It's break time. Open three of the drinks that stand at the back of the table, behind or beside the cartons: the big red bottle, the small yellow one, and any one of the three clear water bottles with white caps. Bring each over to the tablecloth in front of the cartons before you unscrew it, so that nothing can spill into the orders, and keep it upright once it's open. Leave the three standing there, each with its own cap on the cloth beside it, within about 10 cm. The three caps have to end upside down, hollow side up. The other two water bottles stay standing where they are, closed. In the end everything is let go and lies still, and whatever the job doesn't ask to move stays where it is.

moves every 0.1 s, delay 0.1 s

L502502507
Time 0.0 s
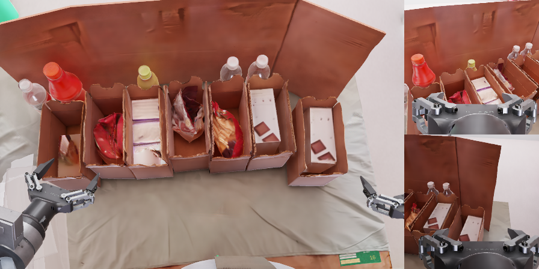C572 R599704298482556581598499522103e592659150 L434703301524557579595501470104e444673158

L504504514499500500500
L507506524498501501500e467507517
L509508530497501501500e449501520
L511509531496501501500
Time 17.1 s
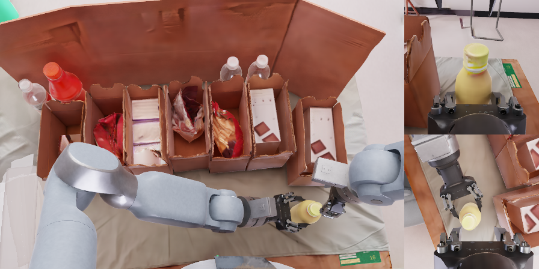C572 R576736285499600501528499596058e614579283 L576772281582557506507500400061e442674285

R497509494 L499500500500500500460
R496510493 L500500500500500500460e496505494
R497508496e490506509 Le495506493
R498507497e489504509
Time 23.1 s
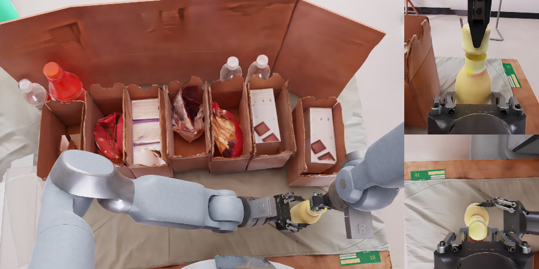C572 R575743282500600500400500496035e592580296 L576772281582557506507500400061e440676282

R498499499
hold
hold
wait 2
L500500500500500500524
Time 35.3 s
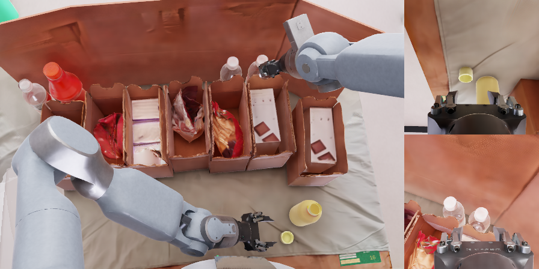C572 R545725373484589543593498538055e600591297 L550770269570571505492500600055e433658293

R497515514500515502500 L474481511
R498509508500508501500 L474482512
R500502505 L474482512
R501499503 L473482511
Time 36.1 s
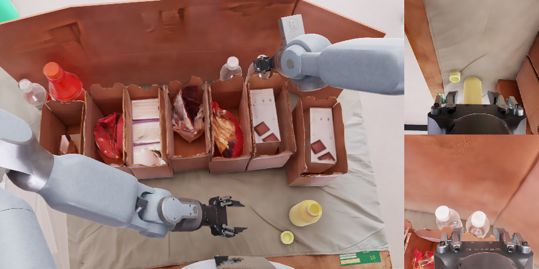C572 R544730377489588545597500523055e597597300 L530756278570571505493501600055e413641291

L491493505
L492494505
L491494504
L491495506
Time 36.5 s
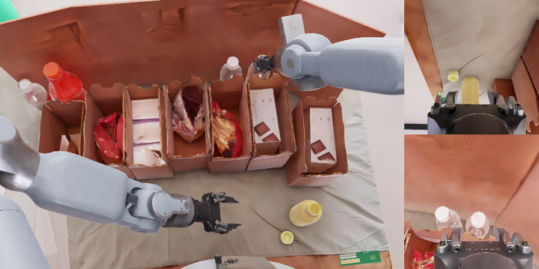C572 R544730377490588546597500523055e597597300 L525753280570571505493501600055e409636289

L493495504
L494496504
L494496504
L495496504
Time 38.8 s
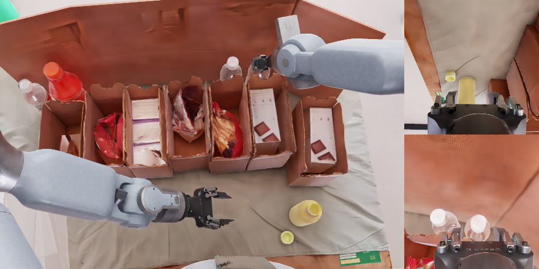C572 R544737381490589545597500522055e595604302 L521750282570571505493500600055e405632287

R498511510e499517502
R499507506e502513500
R499503502500501500460
R500501501500501500460
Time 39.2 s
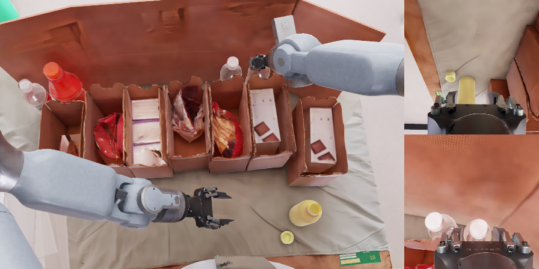C572 R543741384490588546597500522050e594610303 L521750282570571505493500600055e405632287

R498499501500500501460
R498500501500500500467
R498500500500500500467
R498500500500500500467
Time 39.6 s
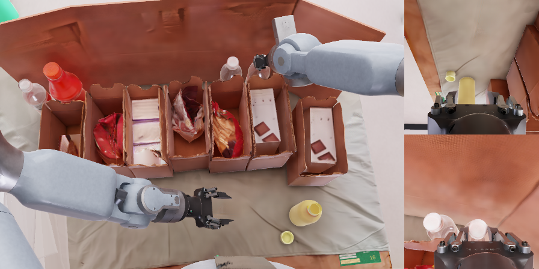C572 R544741384490589545598499522034e594609303 L521750282570571505493500600055e405632287

R499495500
R499490500
R499478501
R500467505
R499473507e510488495
R498487505e507497497
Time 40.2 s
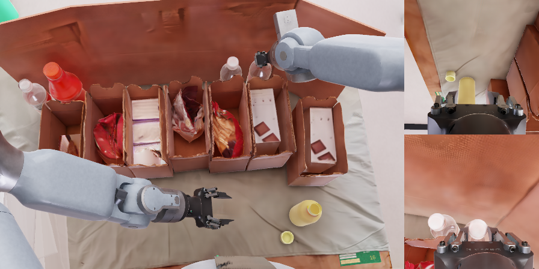C572 R544733384490589545598499522034e595606302 L521750282570571505493500600055e405632287

R499497501
R500498501
R500496503
R500496504
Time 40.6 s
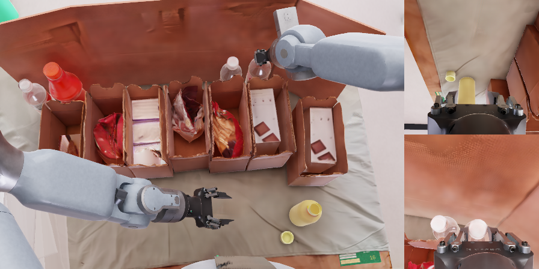C572 R543733384490589545598500522034e596605301 L521750282570571505493500600055e405632287

R500496504
R499496503
R500497502
hold
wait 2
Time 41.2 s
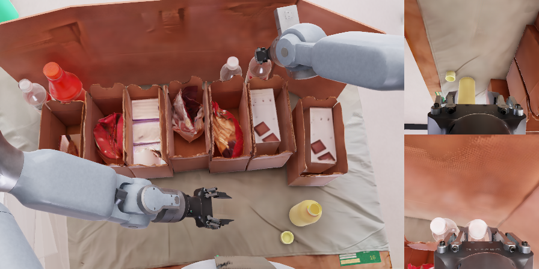C572 R543733384490589545598500522034e597604301 L521750282570571505493500600055e405633287

hold
R500487500 L500500500491491499500
R500475500 L500500500482482498500
R499465501 L501499499478478498500
R498463500 L502499499477477498500
R498463498 L502499499477477497500
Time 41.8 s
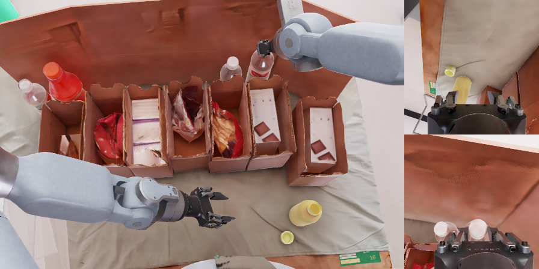C572 R544722384490589545598499522034e599599299 L520751282570571505467526591055e402635284

R499477499 L502499498486486498500
R499477499e509489493 L501500498486486498500
R500472497 L502499499479479498500e491512485
R499462500 L501500498476477498500e490514482
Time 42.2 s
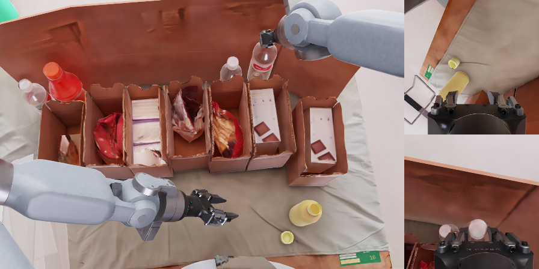C572 R544711384491589545598499522034e601592297 L521751282570571505446548569055e399638280

R498474501 L502499499486486498500
R499476499 L501500499487486498500
R500472497 L501500500480479498500
R499462500 L501500499477476498500
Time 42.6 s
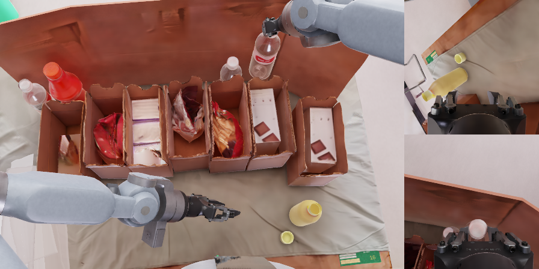C572 R544700384490589545598499522034e604586293 L521751282570571505433564537055e396641275

R498474502 L502500499486486498500
R500480491500496501490 L501500498482482498500
R502478480500492500490 L501500499471471497500
R501480485500494500490e506479485 L501499499479479497500
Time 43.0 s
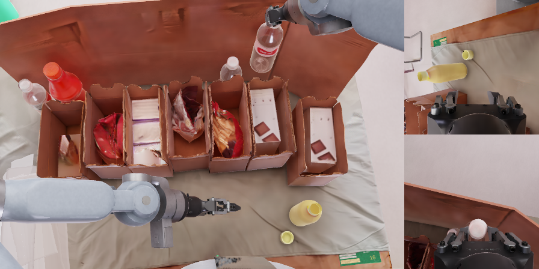C572 R543688382488588545597500526034e606580289 L521751282570571505429570493055e394644271

R500491479500491500490e506482486 L501499499477478497500e495512484
R502501469499487500490 L500500500468468497500e494515479
R504504462499486500490 L501501499465464497500
R503504462499485500490 L502500498464464496500
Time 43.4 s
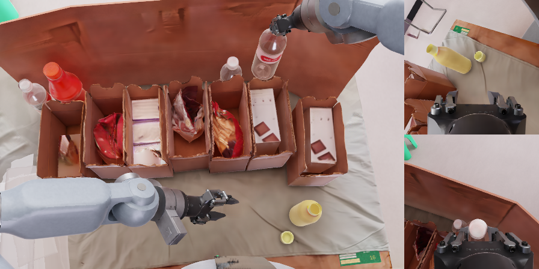C572 R544684371480588543591499542034e613574281 L520751282570571505451554431055e392649264

R501503461499485500490e512486480 L502499498464464496500
R503503462499486500490e507483481 L500500499465465496500
R503502463499485499490 L501499499471471497500e498515479
R503503463499485500490 L501500499477477498500e499514480
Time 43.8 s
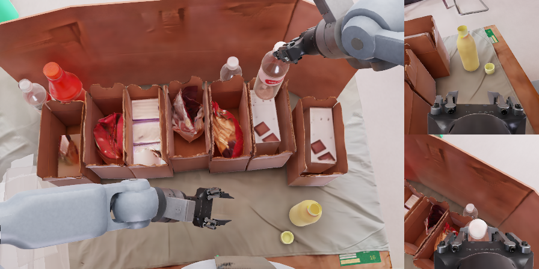C572 R544685358472588538580499559034e618570274 L521751281570571505491515402055e390653258

R503504462499486500490 L503500500488488497500
R503504462499486500490e506488482 L504500501497497498500
R502503463499485501490e502485482 L504501503500499498500
R503502463499485500490 L507501503500500497500
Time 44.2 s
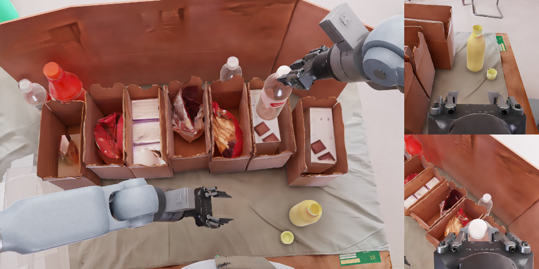C572 R545686344465588531565499576034e623568266 L521751282571570505507500400055e390657254

R504503463499486500490 L507503503500500497500
R502502463499486500490 L507503503500500497500
R502502463499486500490 L506502503500500497537
R502503463499486501490e506496485 L506502503500500497537
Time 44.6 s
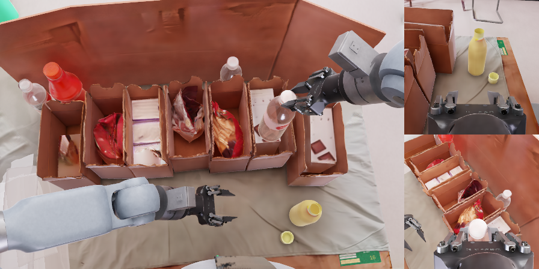C572 R546686328459588522545499589034e627566258 L524752283574567506507500400064e392659255

R502503463499486501490e506497485 L507502503500500497527
R503503462499485500490 L507503503500500497509
R502503463499485500490 L507502504500500496500
R502503463499486500490 L506502503500500497500
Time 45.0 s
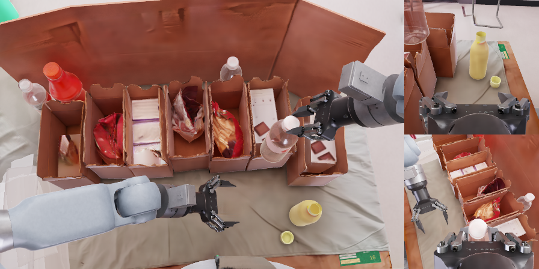C572 R547687315455588513527499596034e629565253 L526753285577564506507501400091e393660255

R502506463499488500490 L506503503500500497500
R502509463499490501490e513510487 L507502503500500497500
R502515465498495501490e515514489 L506503504500500497500
R501519466 L507502504500500497500
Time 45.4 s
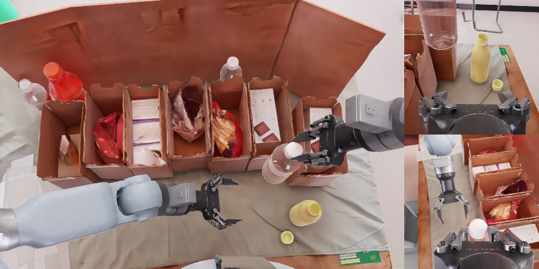C572 R547689302453588506510498599034e633567248 L528754286579561506507501400091e394662256

R501524470 L506503503499500497500
R500528473 L507502503499500497500
R500532479498501500490 L504501502
R500534482498502500490 L502500500
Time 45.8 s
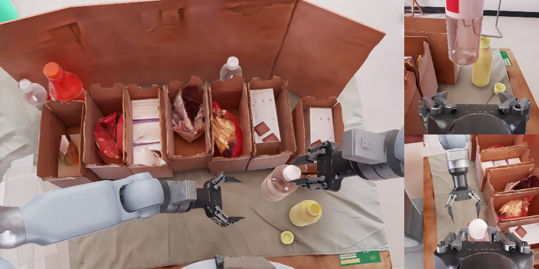C572 R548699293453588506510498599034e637572247 L530755288581558506507500400091e396664257

R500536487498504500490e507526516 L502499499
R500537489498506500490e507529517 L502499499
R499537492498507501490 L502499499
R500537495498506500490 L502499499
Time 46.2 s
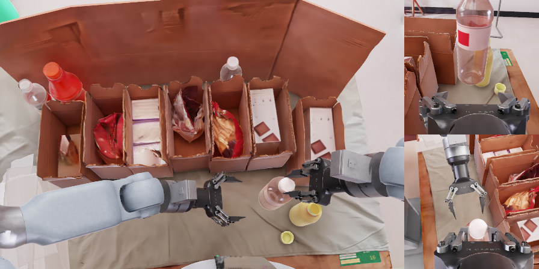C572 R548712290454588509517498599034e639581254 L530755288581558506507500400091e396664257

R500536496498506500490
R500536496498506500490
R500537494498505500490e499530519
R500538494498504500490e498530518
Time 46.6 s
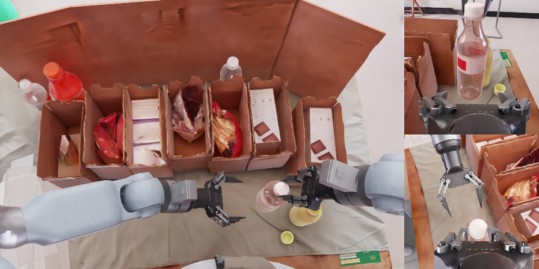C572 R548726290455588513525499597034e638591263 L531755288581558506507500400091e396664257

R500531495
R501525496
R500519497
R500516496
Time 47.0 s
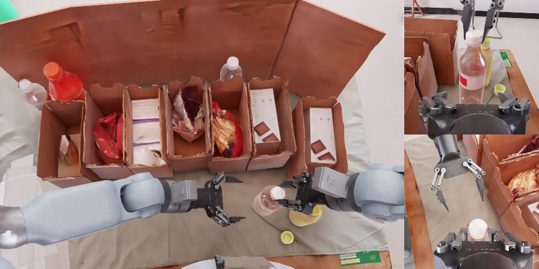C572 R548738289455588514528500596034e637600268 L531755288581558505507500400091e396664257

R499511496 L504503500
R500507496 L509506501
R500504497500499500523 L515511502
R499502497500499500523 L518515502
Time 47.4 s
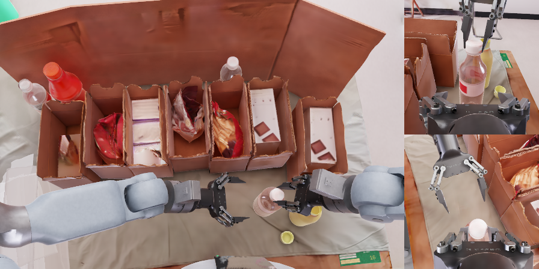C572 R548741289455588514528499596034e635602271 L534756288582557505507500400091e399666257

R500499496498500496520 L519517502e517519500
R502498495496500491507 L518517501e518519499
R499493496496499487500 L517516503
R499493496496499486500 L515514503
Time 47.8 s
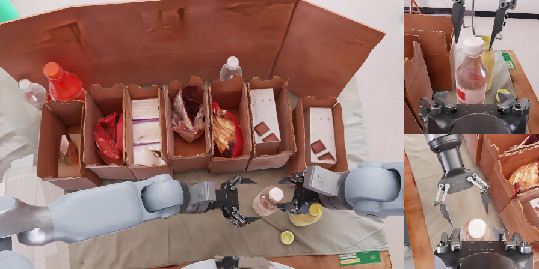C572 R549740290465593511528499596055e632600275 L543762288582557505507499400091e406674259

R498493495496499490500 L511511503
R500495495496500490500 L508509502
R502496495497500489500 L507508501
R499496495497499491500e466482523 L506508501
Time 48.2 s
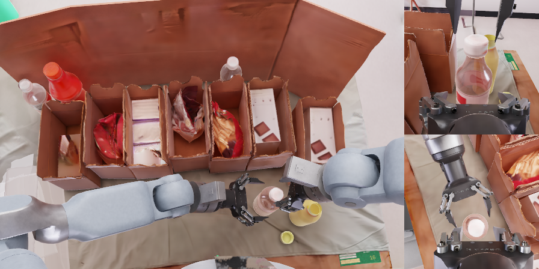C572 R548737290478597507528499596055e625596281 L547765289582557505507499400091e411677260

R501497495497499493500e464478522 L505507500
R504499498498499494500 L502505500
R505500497498500493500 L501504499
R504498496497500491500e463483516 L501504499
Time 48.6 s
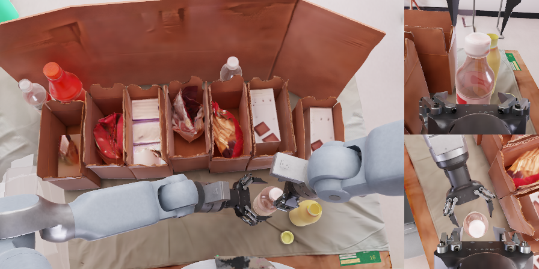C572 R548735290487599504528499596055e613589288 L549766289582557506507500400091e413678260

R502496497497499490500e453477518 L502504499
R504496500498499490500 L502504499
R504499498498500494500 L500503499501500500460
R502501498e488495503 L499502498501500500460
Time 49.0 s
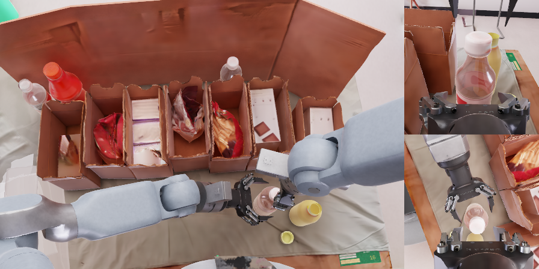C572 R548733290499600501527499596055e600583294 L551767290582557506507500400083e414679260

R504502497e492496502 L499502498500500500460
R505502497 L498502499500500501460
R504503496 L498502499500500501460
R504503496 L498502499500500500460
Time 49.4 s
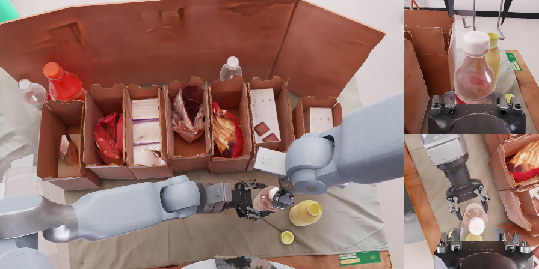C572 R548733290499600501527499596055e598582294 L551767289582557506507500400063e414679260

R503502496 L498502499
R502501498 L499502500
R501501498
hold
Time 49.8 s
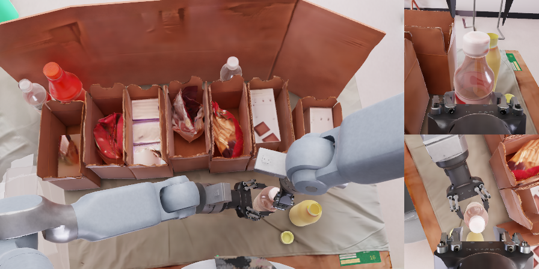C572 R548733289500600500527500596055e598582295 L551767289582557506507500400063e414679260

hold
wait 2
R500507500
R499514500
R499517501e480506510
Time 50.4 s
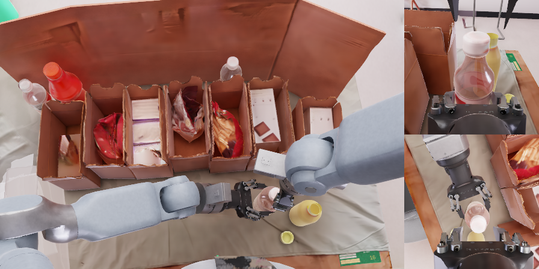C572 R548735289500600500527500596055e597584295 L551767289582557506507500400063e414679260

R499517502e478505509
R501512502
R501507501
R500503502500500500460
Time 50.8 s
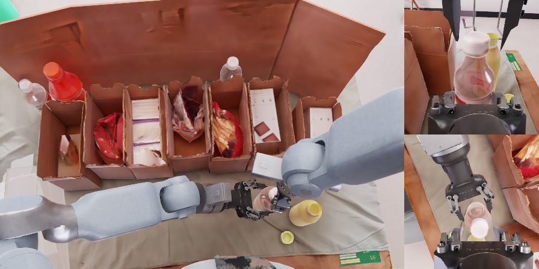C572 R548741289500600500527500596055e592586299 L551767289582557506507500400063e414679260

R500501502501500500460
R500500502501500500460
R499500499500500500468
R499500499500500500468
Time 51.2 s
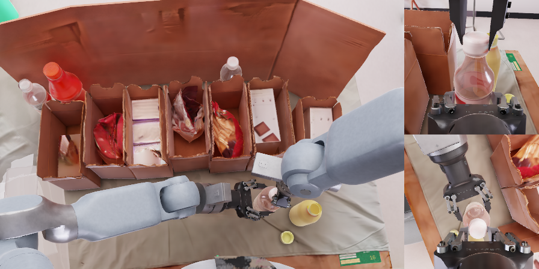C572 R549741289500600500527499596034e591587299 L551767289582557506507500400063e414679260

R499500499500500501468
R499500499500494501490
R499500499500489500490
R499500500500485500490
R499499500499482500490
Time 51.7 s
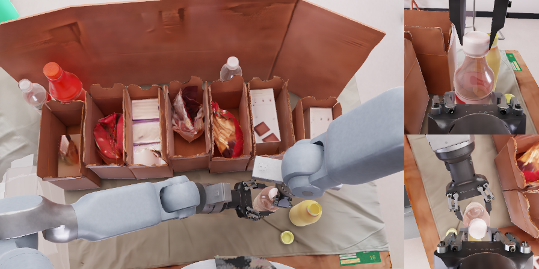C572 R549741289500600501517499599034e590586299 L551767289582557506507500400063e414679260

R499499499499482500490
R500499499500482500490
R500499499500481500490e497498500
R499499499500481500490e501500500
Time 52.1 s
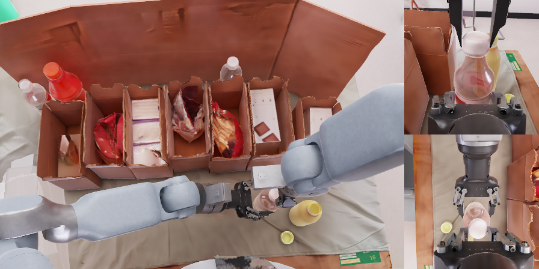C572 R549741290500600500489500599034e584583300 L551767289582557506507500400063e414679260

R499499499500483501490
R499499499500482501490
R499499499499481500490
R499499499499482500490e504501500
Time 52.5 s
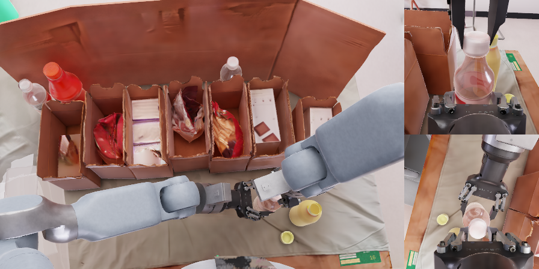C572 R549741290500600500459500591034e583583300 L551767289582557506507500400063e414679260

R499499499500482500490e512505500
R499499499500483500490
R499499499500482500490
R499499499500481500490e506502500
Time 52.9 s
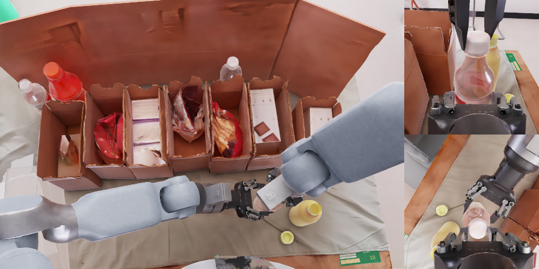C572 R549741290500600500439500579034e583582300 L551767289582557506507500400063e414679260

R499499499499481500490e515505499
R499499499499483501490
R499499499500483501490
R499498499500482500490e506501499
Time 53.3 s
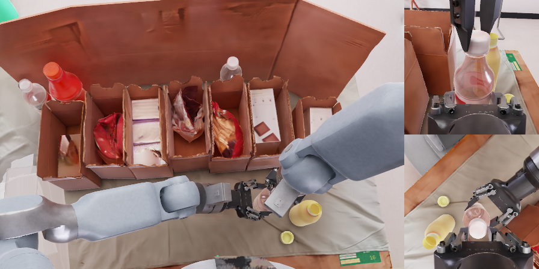C572 R548741290500600500418500557034e584583299 L551767289582557506507500400063e414679260

R499498499500481500490e513504499
R499499499500482500490
R499498499500482500490
R499498498499481500490e508501499
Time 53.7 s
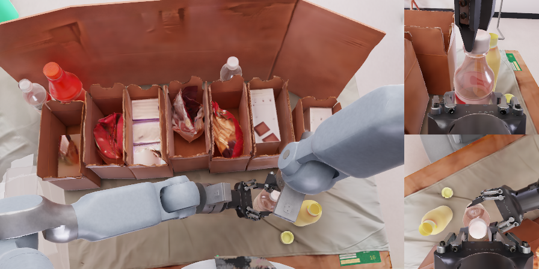C572 R548740290500600500405500533034e585583299 L551767289582557506507500400063e414679260

R499498498499482500490e516505498
R499499499500483501490
R499498499500482501490
R499497498499481500490e507501498
